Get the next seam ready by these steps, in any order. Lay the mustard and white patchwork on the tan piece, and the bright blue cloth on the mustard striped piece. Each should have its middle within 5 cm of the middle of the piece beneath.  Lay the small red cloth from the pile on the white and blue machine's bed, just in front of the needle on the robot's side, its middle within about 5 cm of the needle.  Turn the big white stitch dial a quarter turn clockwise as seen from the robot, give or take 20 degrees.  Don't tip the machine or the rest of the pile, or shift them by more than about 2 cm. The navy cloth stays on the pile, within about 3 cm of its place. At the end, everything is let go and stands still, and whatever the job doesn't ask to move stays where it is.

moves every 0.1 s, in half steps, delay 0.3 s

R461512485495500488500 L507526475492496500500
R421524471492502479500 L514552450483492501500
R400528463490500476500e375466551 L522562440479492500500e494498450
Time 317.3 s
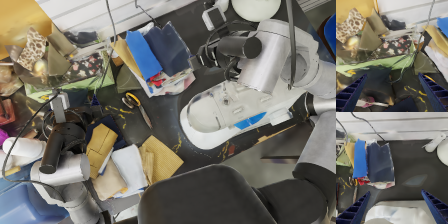C579 R527669329473582550589501546104e596638284 L426698301488557581599502513103e446695194

R406528465491500474500e381444537 L523560440480492498500e479494450
R418536468493500475495 L520556437480496503500
R424546468494500477495 L525554436482500503500
R439564468495502488478 L524548432486518504500e461478420
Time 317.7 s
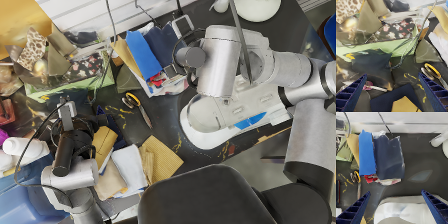C579 R511674323486588545589492545104e578635291 L428708291483566574598504519103e447695188

R449576469499502496480 L527544429490534505500e435460400
R458590465499500498470e468512497 L520542424491538510500
R459594463498498499480e470506496 L524540424491538510500
R482552484501500498490 L511522453494520505500
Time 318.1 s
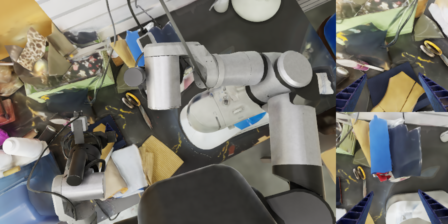C579 R496684316496591542588483545086e558632293 L433718278486573567599509511103e443692175

R498516493 L503508484
hold
hold
hold
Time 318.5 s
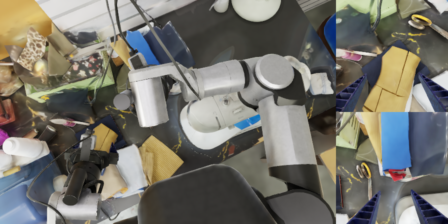C579 R490698311497591541588483545062e553635292 L436724266496575565599514490103e436684159

R498510506506512502500 L504510501502500499500
R495520509510524503500 L506520502505500497500
R494526505508526502500 L507530498504500495500
R496526507508528502500e472482496 L507530498504502495500
R501534513504516499500e484476499 L507530498
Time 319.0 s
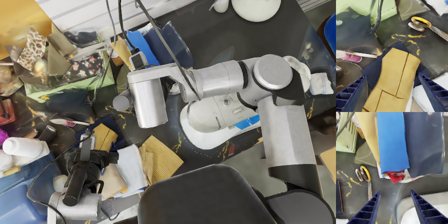C579 R489699312498590544591483538062e552635292 L437725267497574567599513490103e437684158

R504538524 L505532497501500498500
R505544524 L504524499
R504548522 L503520497
R501538517 L501512498
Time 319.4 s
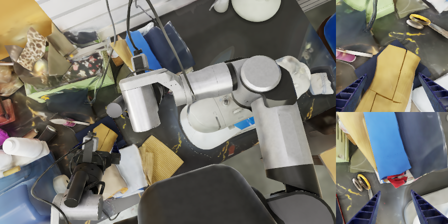C579 R489704313504588547595483524062e547634291 L438730267499572569599511490103e438683155

R502528513e498498499 L501512498
R500518508e499492502 L500508500
R502508507 L502508499
R501504504500500500460 L502504501500500500460
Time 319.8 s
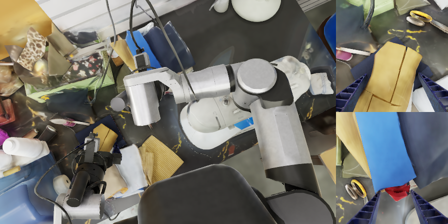C579 R489714318504588547595482524062e547637291 L438734267499572569599511490103e440683155

R501502502500500500460 L502502499500500500460
R502502501500500500460 L501502498500500500460
R502502501500500500461 L502502499500500500460
R500502500500500500461 L502502501500500500460
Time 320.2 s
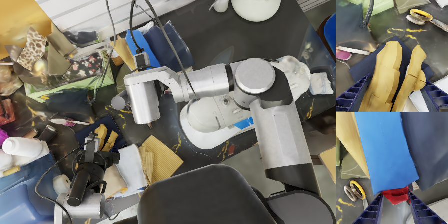C579 R489715319504588547595482524044e547636291 L438734267499572569599511490080e440683155

R500500500500500500461 L502502499499500498460
L501502498498500499466
L496502499500500500469
L498502499500500500470
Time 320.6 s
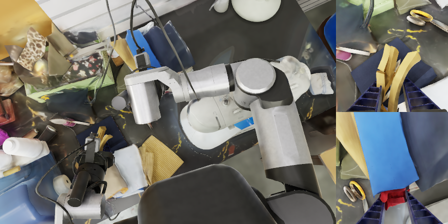C579 R489715319504588547595482524039e547636291 L438734267499572570599511490033e440683155

L499502498498500499471
hold
hold
hold
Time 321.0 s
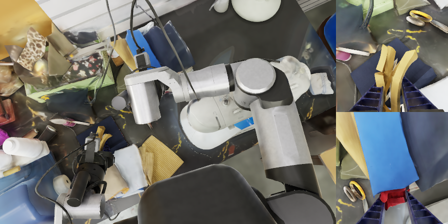C579 R489715319504588547595482524039e547636291 L438734267499572570599510490030e440683155

hold
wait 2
R501500488 L500486500
R503500476 L500470500
R504500470 L499450504510500501490
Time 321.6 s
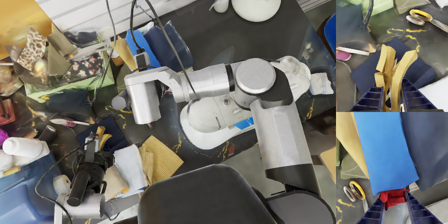C579 R489715319504588547595482524039e547636291 L438735267499572569599510490029e440683155

R504498470 L500436508516500501490
R504498470 L501434504527500500490
R504498470 L498428506537500500490
R501494473e496480501 L499434498539500501490
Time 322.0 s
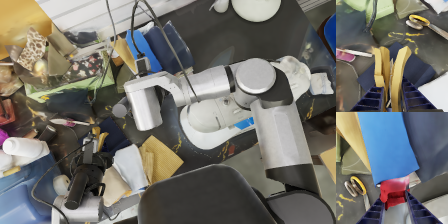C579 R490715315504588547595482524039e547636291 L438729267499571571599510491028e440681153

R499488475e491474502 L501430498541500501490
R495474482 L503436490535500500490
R493470481 L506442487531500501490
R488464482 L511454482525500501490
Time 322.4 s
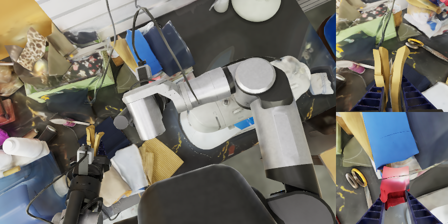C579 R490714308504588547595482524039e547635291 L438714268499549587599513493028e443673142

R487464480e486462498 L515462477519500499490
R491478489e490468499 L508478486511500499490
R496492499 L503492497
L501494502
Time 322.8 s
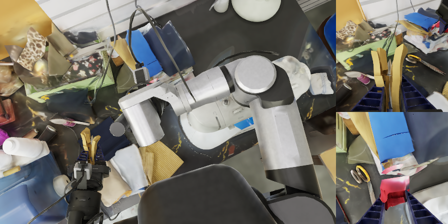C579 R489708305505588547595482524039e545631291 L440704264499530595599514497027e446664134

L501494502
L501494502
L501494502
L501494502
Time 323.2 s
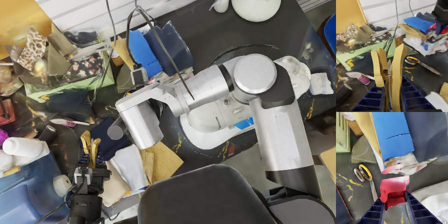C579 R489706304504588548595482524039e544628291 L440702263499528596599514497026e446661132

L499496502
hold
hold
hold
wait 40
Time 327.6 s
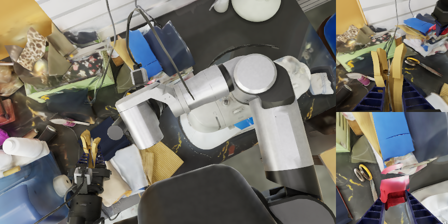C579 R489706304504588548595482524039e544628291 L441702263499527596599514497024e446661132

hold
hold
hold
L500500500500500500480
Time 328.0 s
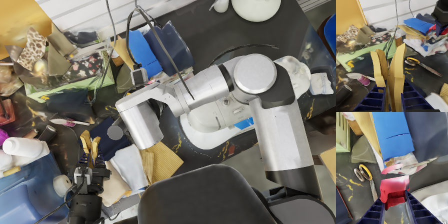C579 R489706304504588548595482524039e544628291 L441702263499527596599514497022e446661132

L500500500500500500480
L500500500500500500480
hold
hold
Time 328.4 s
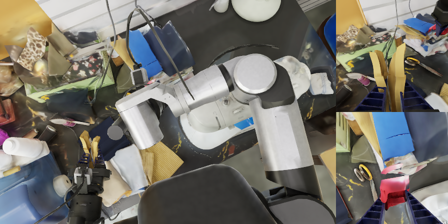C579 R489706304504588548595482524039e546627291 L441702263499527596599514497021e446660132

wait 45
R481462501493484519490 L512502472500502500490
R464426502487470538490 L522504444499504502490
R459410511492470548490 L529512421493508502490
R458416509498474551490 L533510414491510502490
R465416513503480555490 L534524412485510502490
R472416517507484556490 L535538414480510503490
R480418517509490557490 L525558443474508505490
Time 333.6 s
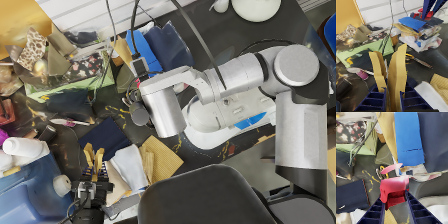C579 R481692305472587540590510543039e562623293 L445702252503528596599515493020e445648127

R489418516509492557490 L513576468467506505490
R504418509509492555490 L504578495468504503490
R512418508511492555490 L498578506468502503490
R529418494516488553490e600534433 L496568513472500502490
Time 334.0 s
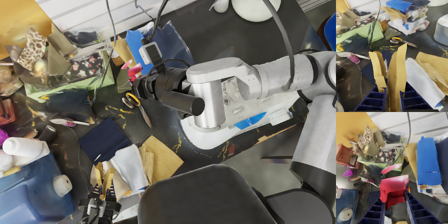C579 R475674309435564540573542553039e585624289 L451712237508544589597516483020e443637124

R544420484521486550490e597536422 L496560515474500503490
R558422473530484542490 L497546512480500503490
R569428464537480531490 L497532510485500502490
R569438455544480521490 L499522502492500500490
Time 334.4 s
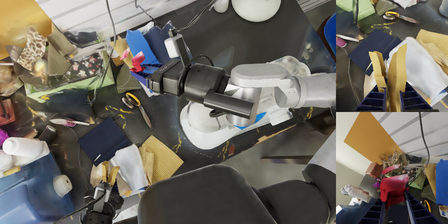C579 R478655309412528538547560565039e606629277 L450728238508564577597514479020e444648127

R567446457550482514490 L500512500
R562452443551480512490 L502510494498500499514
R562458435551480512490 L502510494
R572472417544480515490 L502508494496500499520
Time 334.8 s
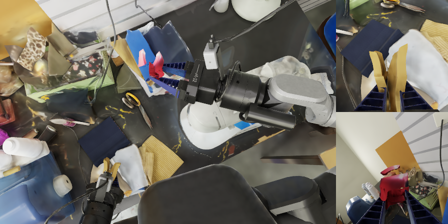C579 R491639300404497526522545587038e622633259 L449733240507570572597513478020e444656130

R582482403537478517490 L501504496498500499511
R590514405525486514490 L501502498500500500527
R591540414519496507490 L501502498500500500522
R585564421513504499490 L499496489498500499512
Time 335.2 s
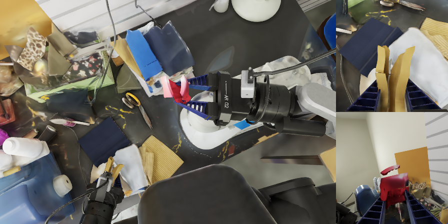C579 R502631286402482508506515599038e629637243 L449734240507570571597513477037e444657130

R581580428509508492490e485472365 L499488483
R571596435501516484490e475452370 L496472476508494500500
R563608441496522478490 L496462470517490499500
R551616452491530474490 L494460457517476499500
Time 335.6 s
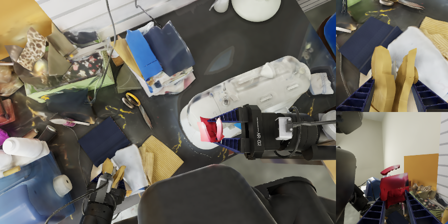C579 R523640264403476498499497600038e629639212 L449734238507571570597512477063e445654129

R545626465486536471490 L492458450516464501500
R538632484484542470490 L494468448509462496500
R532636503484546470490 L494478448504466493500
R528634525485548473490 L495480453502466492500
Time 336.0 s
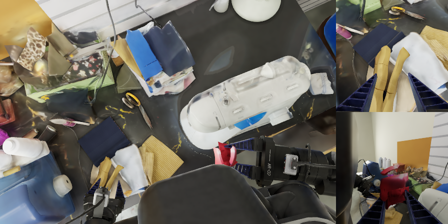C579 R534659254401490512512497599038e622631189 L448727233501563578598514487063e451643124

R526630539486548475490e469528470 L495482451502466492500
R517622557489546480490e481554488 L495480453502468492500
R509618569490542485490 L495482451502468492500
R479588567491524489490 L496490472501480496500
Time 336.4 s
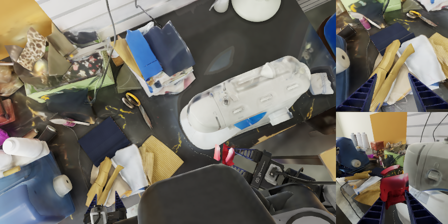C579 R541688254411514543544501590038e611629175 L447721223482559579598511514063e471629124

R451564555490506491490 L499500489499494498500
R451538540495498494490
R462522531
R480516519
